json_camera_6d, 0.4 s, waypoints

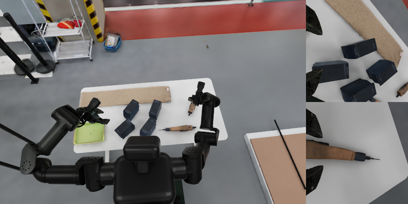R 344 -4 1532, 14 10 99, 95 26 -16, 57. L -318 99 1280, 43 8 90, 67 64 -38, 69. Camera 1408, -2 -50 -87
{"right": {"position": [0.344, -0.004, 1.532], "rotation": [0.269, -0.962, 0.056, 0.953, 0.257, -0.158], "gripper": 0.057}, "left": {"position": [-0.318, 0.099, 1.280], "rotation": [0.608, -0.763, -0.220, 0.666, 0.641, -0.381], "gripper": 0.069}}

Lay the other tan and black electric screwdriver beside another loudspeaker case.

{"right": {"position": [0.346, -0.006, 1.544], "rotation": [0.355, -0.933, 0.058, 0.918, 0.336, -0.211], "gripper": 0.058}, "left": {"position": [-0.318, 0.099, 1.281], "rotation": [0.609, -0.762, -0.221, 0.665, 0.642, -0.382], "gripper": 0.069}}
